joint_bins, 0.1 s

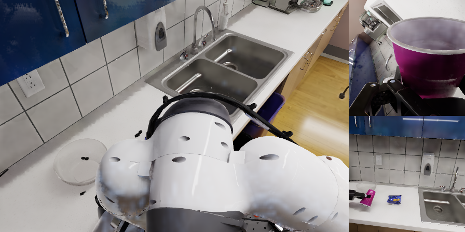R joints 42 47 -16 -120 -68 108 118, 502 -28 99, 26 -94 -21, 67 33 -66, 73. Camera 130 334 881, 44 -54 -72, -78 -63 0

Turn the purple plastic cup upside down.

131 129 126 128 129 130 161 213
